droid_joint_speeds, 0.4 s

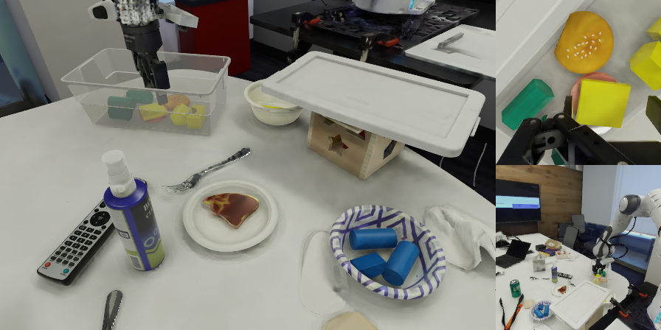R joints -27 52 4 -107 -11 158 -6, 558 -214 56, -2 1 -100, 14 99 1, 74. Camera 844 420 405, -51 -57 -65, -74 67 0

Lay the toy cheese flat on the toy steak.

[0.01, 0.07, -0.01, 0.04, 0.00, 0.02, 0.00, 0.16]
